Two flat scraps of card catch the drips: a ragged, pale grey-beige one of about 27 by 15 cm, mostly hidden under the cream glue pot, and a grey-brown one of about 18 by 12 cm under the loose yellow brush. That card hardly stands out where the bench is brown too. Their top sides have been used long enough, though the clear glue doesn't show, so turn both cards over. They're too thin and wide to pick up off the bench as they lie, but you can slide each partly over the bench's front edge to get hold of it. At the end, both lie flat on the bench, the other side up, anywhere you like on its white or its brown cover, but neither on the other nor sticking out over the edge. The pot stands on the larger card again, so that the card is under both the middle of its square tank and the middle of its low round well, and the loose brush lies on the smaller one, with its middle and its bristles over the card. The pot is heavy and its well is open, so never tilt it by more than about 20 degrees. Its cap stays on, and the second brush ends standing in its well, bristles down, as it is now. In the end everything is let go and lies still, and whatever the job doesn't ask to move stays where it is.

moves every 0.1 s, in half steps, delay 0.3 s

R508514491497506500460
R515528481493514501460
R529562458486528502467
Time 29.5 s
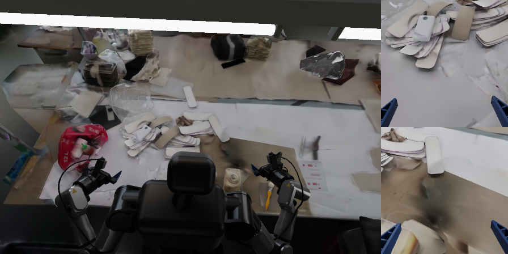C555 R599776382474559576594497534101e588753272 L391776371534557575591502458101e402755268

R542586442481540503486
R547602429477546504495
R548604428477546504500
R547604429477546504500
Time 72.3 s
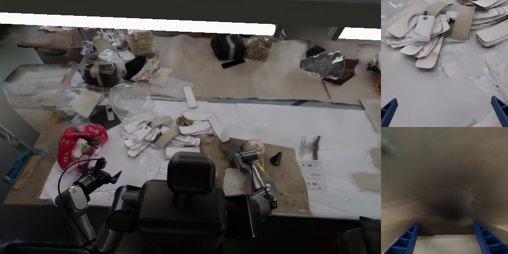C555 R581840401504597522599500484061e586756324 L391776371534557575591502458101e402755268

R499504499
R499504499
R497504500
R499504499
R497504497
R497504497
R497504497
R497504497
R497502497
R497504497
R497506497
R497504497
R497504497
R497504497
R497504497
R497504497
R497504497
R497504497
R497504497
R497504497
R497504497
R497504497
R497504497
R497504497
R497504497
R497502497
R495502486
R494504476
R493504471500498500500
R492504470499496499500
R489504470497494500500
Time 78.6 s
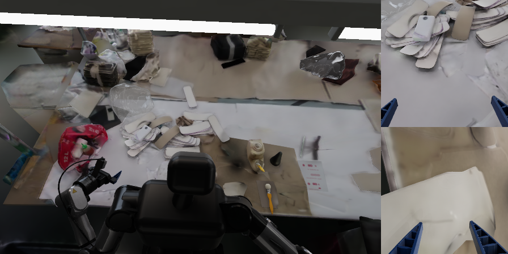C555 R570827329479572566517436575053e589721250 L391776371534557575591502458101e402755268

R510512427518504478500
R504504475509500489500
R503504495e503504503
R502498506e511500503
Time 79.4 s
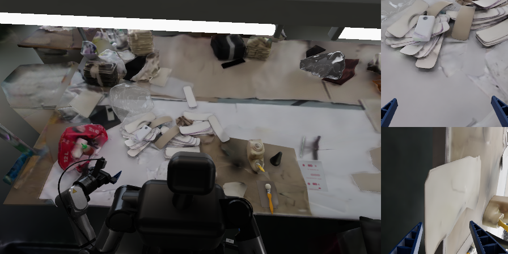C555 R572828308496556583498417556053e564726235 L391776371534557575591502458101e402755268

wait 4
R505520509
R510538518
R509554540
R507560556e530562540
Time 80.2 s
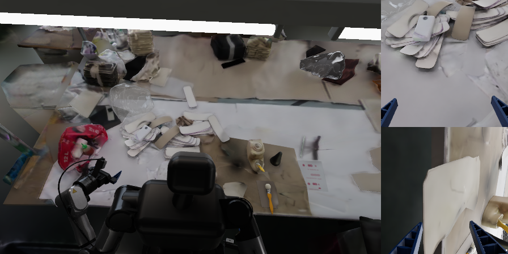C555 R573829309496556583497417556053e565728236 L391776371534557575591502458101e402755268

R501532558e534540532
R493506549503498503500
R494456535507500502500
R497418527511500501500
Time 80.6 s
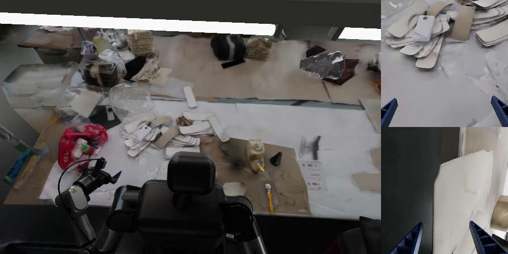C555 R575839318497556583497417556053e568735240 L391776371534557575591502458101e402755268

R499406514514500501500e522442483
R499412514517500501500e523450490
R494440508513498502500
R497464503506500500500
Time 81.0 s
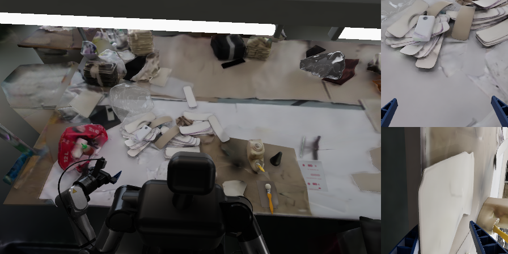C555 R575825324497549587498413549053e571731240 L391776371534557575591502458101e402755268

R501482499503500500460
R500490497500500500460
R500494497500500500462
R499490499500500500481
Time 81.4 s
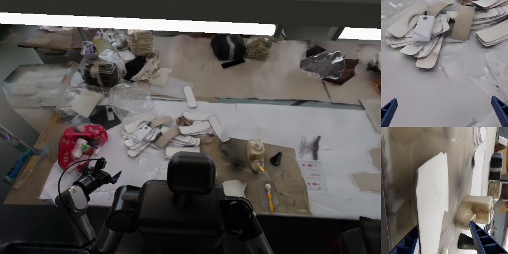C555 R574816326496544590498410544039e573725238 L391776371534557575591502458101e402755268

R500480500504500502500
R500472497506500500500
R500480497
R500492497
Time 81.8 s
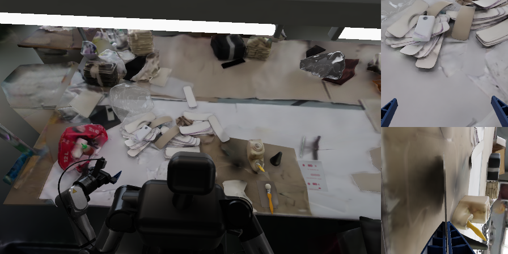C555 R574814326495543590498410543002e573724238 L391776371534557575591502458101e402755268

hold
hold
hold
hold
